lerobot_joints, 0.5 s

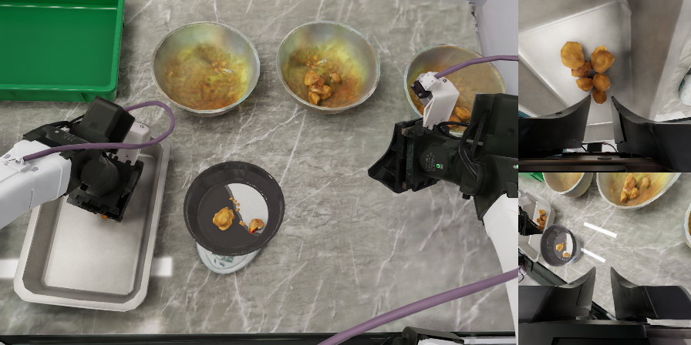R joints -9 71 55 -41 -34 -14, 292 -260 161, 54 49 -69, 39 -87 -32, 29. L joints -26 98 58 -40 0 -5, 262 176 24, 15 -7 -99, -36 -93 2, 39. Camera 3 -10 848, 37 -8 -93, -2 -100 8
{"right_j1.pos": -8.7, "right_j2.pos": 71.3, "right_j3.pos": 55.4, "right_j4.pos": -40.8, "right_j5.pos": -34.2, "right_j6.pos": -14.2, "right_grip.pos": 36, "left_j1.pos": -26.3, "left_j2.pos": 97.8, "left_j3.pos": 57.6, "left_j4.pos": -39.7, "left_j5.pos": -0.1, "left_j6.pos": -4.7, "left_grip.pos": 48}

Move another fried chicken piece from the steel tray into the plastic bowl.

{"right_j1.pos": -8.7, "right_j2.pos": 71.3, "right_j3.pos": 55.4, "right_j4.pos": -40.8, "right_j5.pos": -34.2, "right_j6.pos": -14.2, "right_grip.pos": 37, "left_j1.pos": -26.3, "left_j2.pos": 100.1, "left_j3.pos": 56.9, "left_j4.pos": -37.6, "left_j5.pos": -1.1, "left_j6.pos": -6.2, "left_grip.pos": 42}
